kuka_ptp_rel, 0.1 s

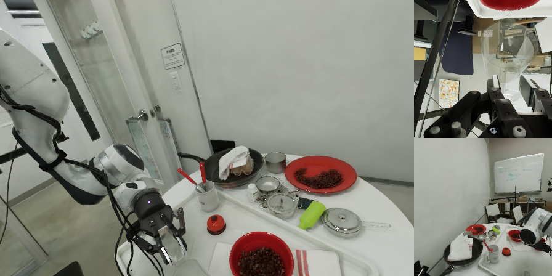R joints 21 22 -5 -137 -60 99 160, 382 -121 207, -16 -94 -29, 99 -16 -3, 27. Camera 297 -453 578, 55 74 -38, 72 -65 -24

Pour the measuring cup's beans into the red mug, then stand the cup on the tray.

PTP_REL {A1 0.08, A2 0.49, A3 -0.06, A4 0.40, A5 0.10, A6 -0.34, A7 -0.09}
GRIP(0.0)
